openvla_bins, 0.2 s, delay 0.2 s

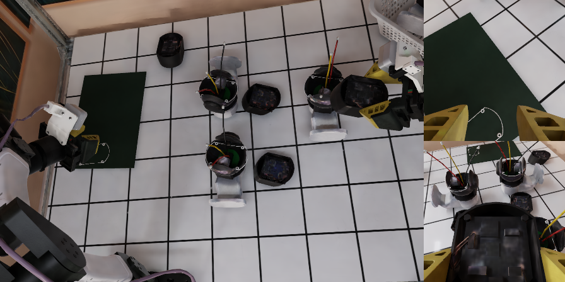R 271 -79 701, -76 7 65, 24 -89 37, 60. L -276 -15 899, 49 -33 81, 81 52 -28, 36. Camera 877, -20 -37 -91

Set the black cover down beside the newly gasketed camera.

137 127 141 130 131 136 116 117 129 138 123 122 120 68
